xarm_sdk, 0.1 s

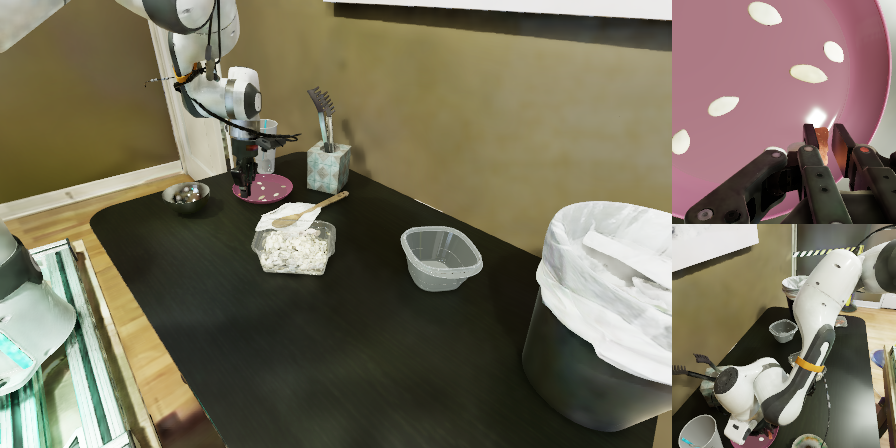R 520 343 19, -18 -14 -97, -77 -60 22, 18. Camera 137 -496 519, 56 61 -56, 76 -65 5
arm.set_servo_cartesian([520.3, 343.2, 18.8, 167.1, 0.1, -52.0])
arm.set_gripper_position(172)

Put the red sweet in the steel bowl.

arm.set_servo_cartesian([520.1, 343.6, 18.7, 167.1, 0.1, -52.0])
arm.set_gripper_position(4)
